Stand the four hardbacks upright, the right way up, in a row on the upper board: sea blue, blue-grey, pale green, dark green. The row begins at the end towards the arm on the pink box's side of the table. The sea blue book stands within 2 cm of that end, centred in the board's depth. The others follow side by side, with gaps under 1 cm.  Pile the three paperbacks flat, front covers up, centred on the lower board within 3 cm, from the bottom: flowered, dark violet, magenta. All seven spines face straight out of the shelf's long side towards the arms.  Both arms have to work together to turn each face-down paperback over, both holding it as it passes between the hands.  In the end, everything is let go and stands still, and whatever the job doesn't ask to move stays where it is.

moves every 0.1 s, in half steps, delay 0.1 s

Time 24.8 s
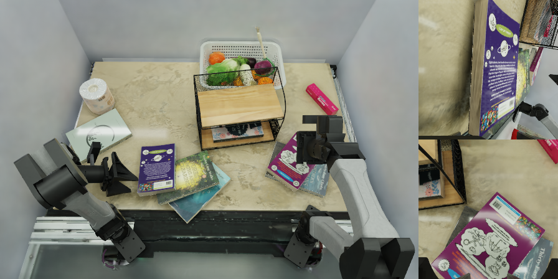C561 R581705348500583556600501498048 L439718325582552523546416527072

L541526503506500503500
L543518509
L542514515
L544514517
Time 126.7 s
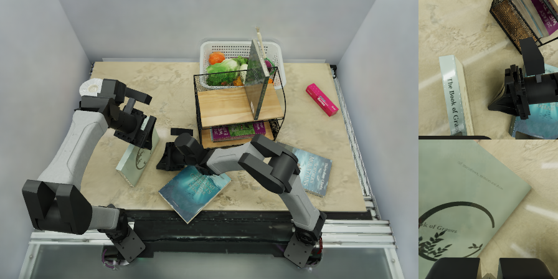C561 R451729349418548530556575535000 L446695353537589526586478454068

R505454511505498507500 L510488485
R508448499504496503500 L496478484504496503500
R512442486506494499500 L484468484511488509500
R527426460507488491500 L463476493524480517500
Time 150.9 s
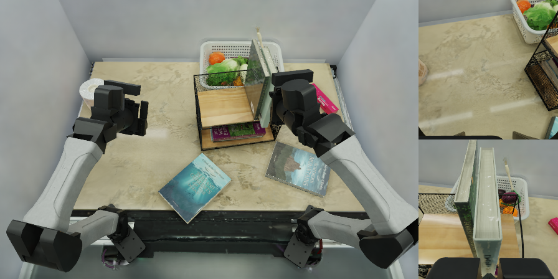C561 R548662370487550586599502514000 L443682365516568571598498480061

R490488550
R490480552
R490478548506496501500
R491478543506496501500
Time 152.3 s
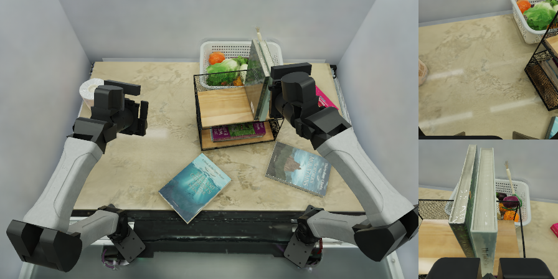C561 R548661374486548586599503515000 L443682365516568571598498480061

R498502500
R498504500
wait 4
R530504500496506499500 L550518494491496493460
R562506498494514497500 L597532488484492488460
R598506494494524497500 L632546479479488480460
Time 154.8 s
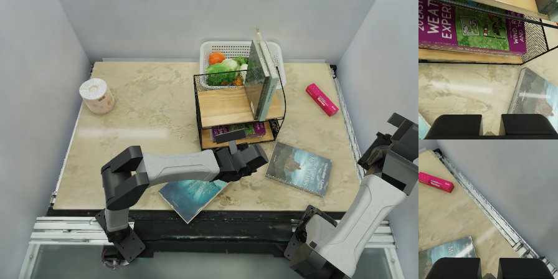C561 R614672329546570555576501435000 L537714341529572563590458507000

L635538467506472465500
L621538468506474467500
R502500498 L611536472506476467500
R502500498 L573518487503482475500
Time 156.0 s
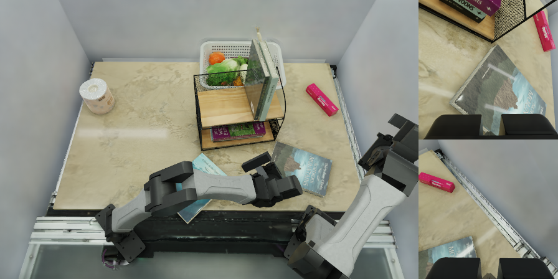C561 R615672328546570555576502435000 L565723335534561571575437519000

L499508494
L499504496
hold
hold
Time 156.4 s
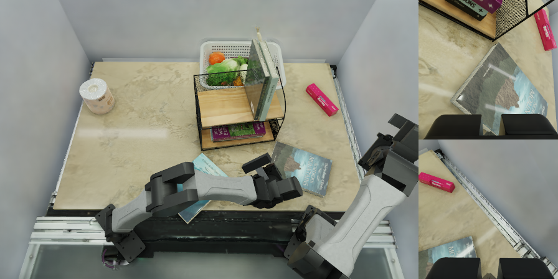C561 R615672328546570555576502435000 L565724334534562571576437519000

hold
hold
R500500500498502500540 L498522500
R500500500500502500540 L498542502
R500498500500502500540 L496558502
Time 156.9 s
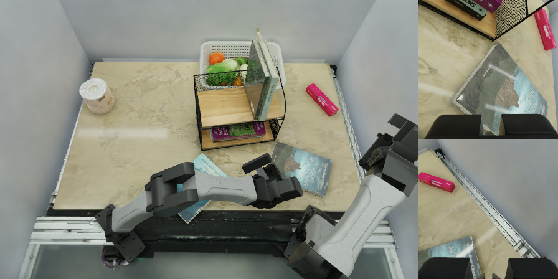C561 R614672328546570555576502435020 L566724334534561571575436518000

R500498502500500500537 L488570502
R500498502500500500520 L482564504499502508500
R500498502500500500507 L483550508499502508500
L484534514499502508500
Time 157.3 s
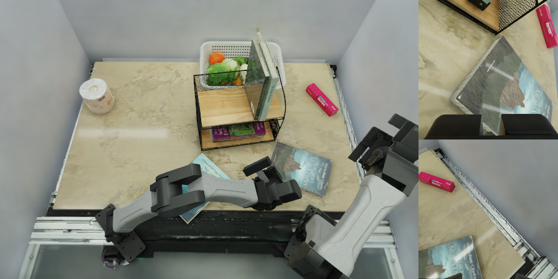C561 R614672328546570555576502435069 L568730334535560571574435518000

L486526520499502506500
L491524523499502506500
L493522527499502506500
L499518536
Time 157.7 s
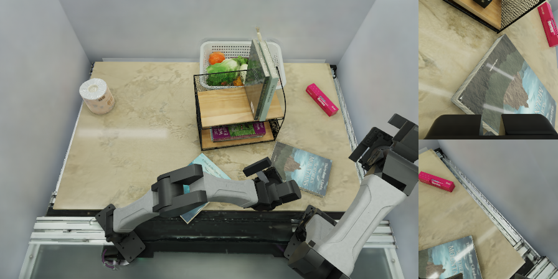C561 R614672328546570555576502435068 L567733335535561571575436518000

L506508544
L509502555
L510502565
L511502569
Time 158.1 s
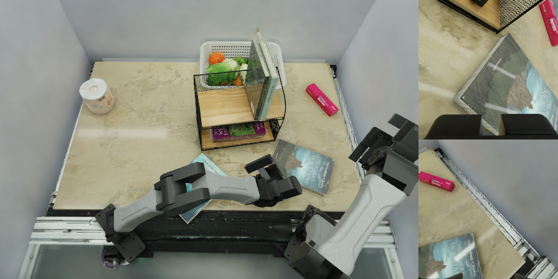C561 R614672328545570555576502434068 L570733339536561571575437517000

L509504569
R503500510494490501500 L509504569
R505504522488480502500 L509506567
R508510545478458503500 L507508568
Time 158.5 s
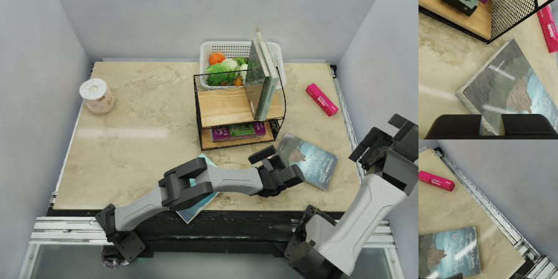C561 R615673329545571554576502435068 L573732346536561571575436517000

R510518565468438504500 L507510568
R509528584467420506500 L507510568
R508534594467410508500 L507510568
R500540599473404509500 L506510566
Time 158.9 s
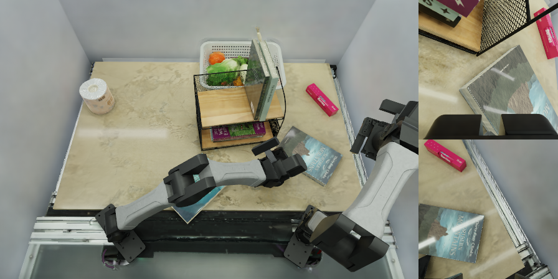C561 R617679338525585546590497457068 L577732354536561571575436517000

R499546605479400513500 L504510566
R493562606484400516500 L504512560
R490570608488398520500 L501512556
R479582605495400525500 L495514543
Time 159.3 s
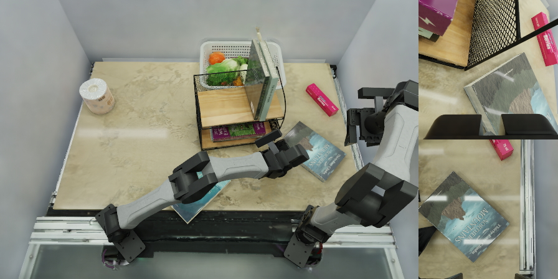C561 R618692356492594533600506507068 L580732362535561571575436518000

R475588606500402528500 L492514531
R468594599504410530500 L485512510
R464598595508414531500 L479508497
R460596582510424531500 L476490483500500502500
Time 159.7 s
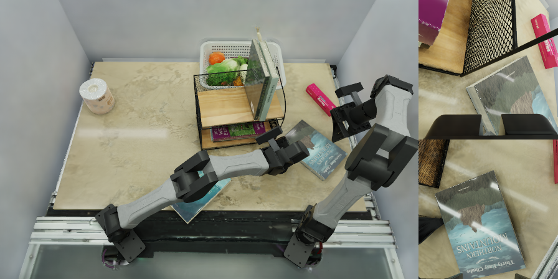C561 R614707368468593519587522543068 L580732364535561571575436517000

R459592574514430532500 L472464471502498502500
R469560554515450524500 L494434470507492491500
R477530539516468516500 L522410469511486478500
R487504526515482508500 L555404471513478462500
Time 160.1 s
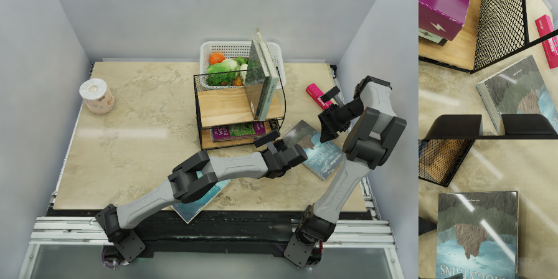C561 R609722376451587506567533566068 L578733361533561572575437518000

R491496521513488506500 L576400480516470448500
R492498517509492505500 L558420497513474456500
R492498515507492505500 L521478505505482477500
R492498515507494505500 L494518515499488496500
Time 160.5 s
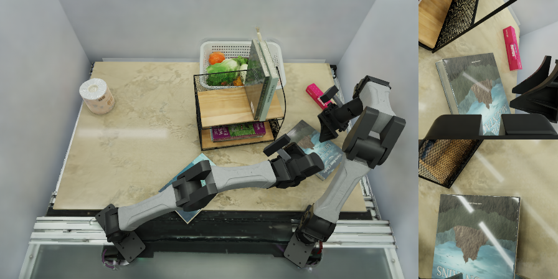C561 R609721378449586507564532570068 L590717355538546580557420520000

R492502515507494505500 L492522517500492500500
R493504511504496503500 L494510515
R495504507 L494500515
R499500504 L497498510
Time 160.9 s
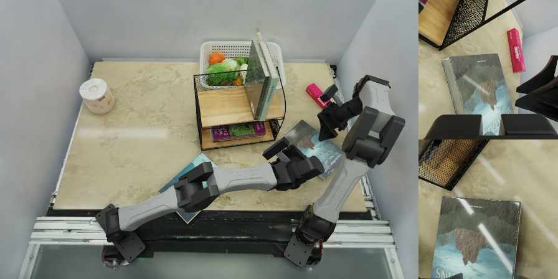C561 R608721379447585507562532572068 L589720355536547581557420521000

L499498508
L499500506
L499500506
L499500506
L499502504
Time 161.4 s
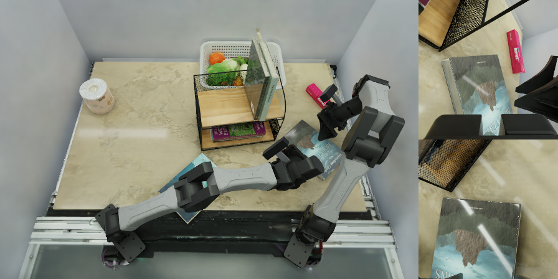C561 R607721379447584508561532572068 L589719356536546581556420521000

hold
hold
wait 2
R514518498498500500500 L503518508
R526538497496500502500 L506536515
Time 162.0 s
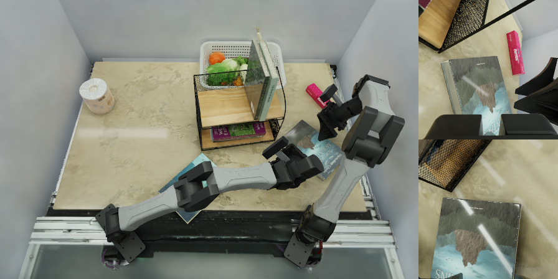C561 R607721379447584508561532572068 L589719357536546581555420521000

R526552495 L505548520
R523556493 L502552518
R519540494 L501540510
R510530485 L506524503
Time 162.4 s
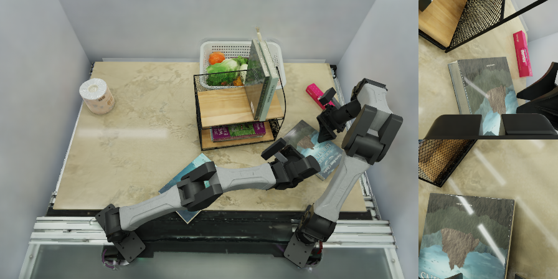C561 R610728381446584507560532573068 L589727360534546582555420522000

R503524477494502503500 L501534492499506506500
R503522475494502503500 L492560487496506513500
R499518474494502503500 L473610475489510528500
R496516470494502503500 L457662465483514540500
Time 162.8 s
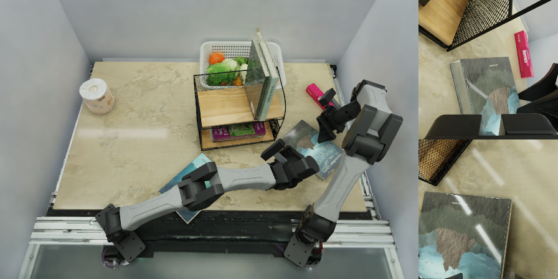C561 R610730381447584508560531574068 L590728361535545582554419522000

R492514467494502503500 L449690460480516549500
R488508465 L438716457479518555500
R484502466494502503500 L440710459481516553500
R479502462491502505500 L441708461480516551500
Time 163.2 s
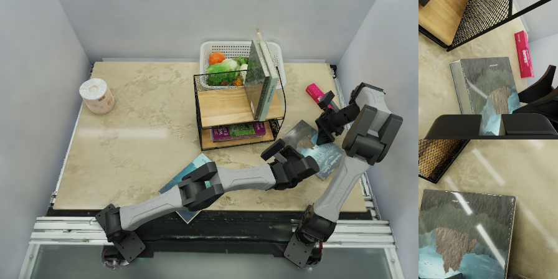C561 R609731380447584508560531574068 L590728361535545582554419522000

R468502458485504510500 L443702467480516549500
R459502449480506515500 L444698473480514547500
R453496446480506517500 L445690477482514545500
R449492444480508517500 L447682481481512543500
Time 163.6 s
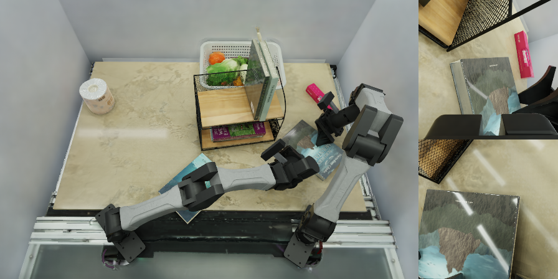C561 R608731378445583507560533573068 L590728361534545582554419522000

R451482450489506509500 L445676479481512543500
R449470448493506505500 L447664479483512538500
R446458442496506502500 L449652478484510536500
R442446439498506498500 L449642476484510536500
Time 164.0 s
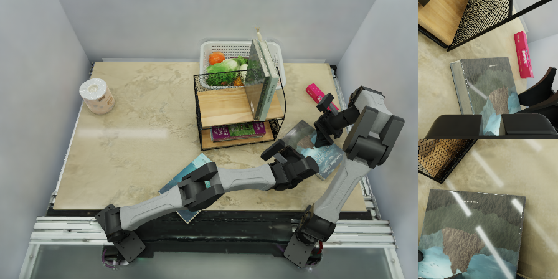C561 R607730377448585511560527575069 L590728361535544583553418522000

R437440433500506498500 L453626478486508532500
R434444428498508498500 L455614478488508530500
R430452424498508500500 L459598479489508526500
R428460423496508501500 L463584480491506521500
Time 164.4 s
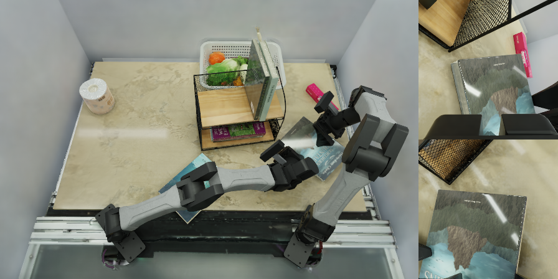C561 R606722375457588520561513578069 L589727360534544583553418522000

R425464419496508501500 L467572482492506519500
R425470419494508503500 L472560483494506515500
R427476417494508503500 L474550483494506513500
R427482417494508503500 L476542485493506511500
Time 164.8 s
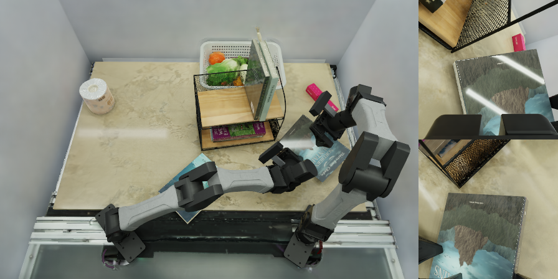C561 R602713371466589529562498579069 L588727358534543584552417521000

R427486417495508505500 L478536483493506509500
R429490416493508505500 L480532482495504507500
R429494414493508505500 L479536480493504509500
R429498414491508505500 L479538480493506509500
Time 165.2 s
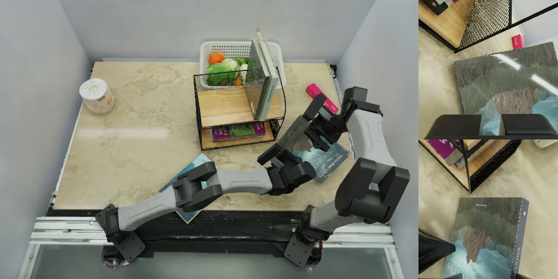C561 R596705366472589537561487578069 L586726357534542584552417520000

R430504412489508505500 L470532474493506509500
R433508414487508508500 L463528464493506509500
R437514415487510508500 L456518457493506511500
R445518420487510506500 L455492451495506505500
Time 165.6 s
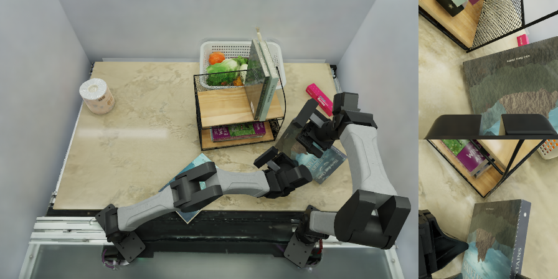C561 R586699357475588540560482578068 L581733354532545583555420522000

R500500500500500500500 L500500500500500500500
R500500500 L500500500500500500500
L510498501
R495500491 L503500494
